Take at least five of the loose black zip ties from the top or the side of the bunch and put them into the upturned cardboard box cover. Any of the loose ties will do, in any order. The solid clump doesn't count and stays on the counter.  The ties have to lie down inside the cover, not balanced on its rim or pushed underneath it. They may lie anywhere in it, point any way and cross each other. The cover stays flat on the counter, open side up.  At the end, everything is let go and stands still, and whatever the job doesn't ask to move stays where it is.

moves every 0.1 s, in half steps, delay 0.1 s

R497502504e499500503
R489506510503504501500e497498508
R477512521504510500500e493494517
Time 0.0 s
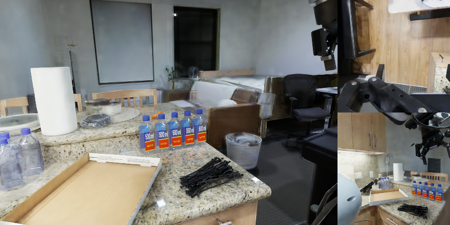C515 R611510387529596493410524464089e606447272

R462520536509518500500e489490531
R444530552512524501500e484486542
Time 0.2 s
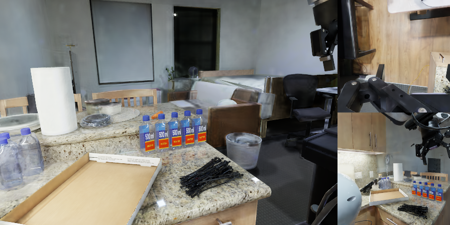C515 R609510388529596493409525467089e606447273

R428540565514530502500e479484556
R414548572517536502500e476482567
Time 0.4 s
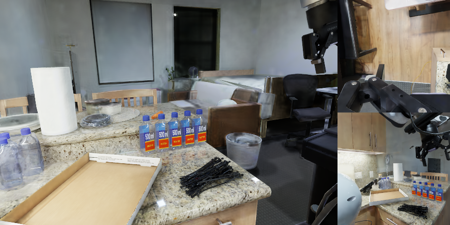C515 R605513391528596495407526474089e605446276

R402554580518540504500e473482577
R390560584520544508500e470484585
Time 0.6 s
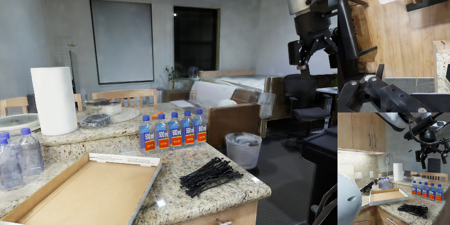C515 R599517396527596497405526483089e603445280

R382566586518548509500e467486592
R374574584519552510500e463488598
